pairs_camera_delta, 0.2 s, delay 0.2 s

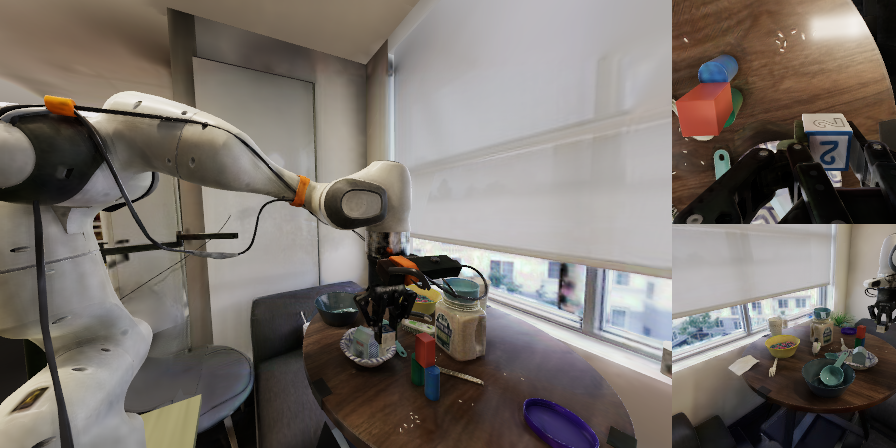R 103 229 440, 1 100 7, -95 3 -32, 31. Camera 403, -2 -100 -7

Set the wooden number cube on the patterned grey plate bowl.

position x=-12 y=+70 z=+2 rotation rx=+0.0 ry=+0.0 rz=-0.8 grip=-31
